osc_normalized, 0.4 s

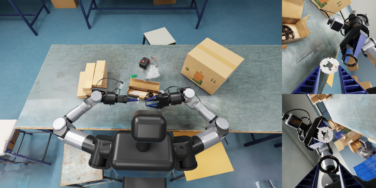R 321 -26 191, -6 99 -15, -46 -16 -87, 37. L 353 49 172, 13 -95 -28, -47 -30 83, 36. Camera -123 -6 1112, 49 2 -87, 2 -100 -2

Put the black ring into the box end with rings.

[0.054, -0.101, -0.026, -0.333, -0.086, 0.017, 0.50, 0.273, 0.046, -0.116, 0.455, 0.038, 0.117, 0.43]
